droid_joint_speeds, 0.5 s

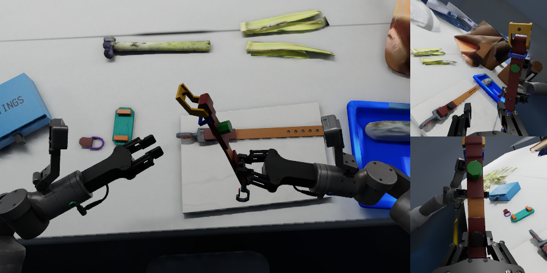R joints 60 60 -96 -90 96 -12 53, 409 -76 199, 20 98 7, 87 -14 -48, 26. L joints -6 42 12 -102 -75 35 -34, 452 93 211, 45 -89 -2, -67 -35 65, 41. Camera 279 3 850, 28 -2 -96, -6 -100 0

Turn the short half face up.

[-0.22, -0.08, 0.18, 0.09, 0.19, -0.02, 0.19, 0.81, -0.23, -0.22, 0.24, 0.24, 0.14, -0.17, -0.40, 0.41]
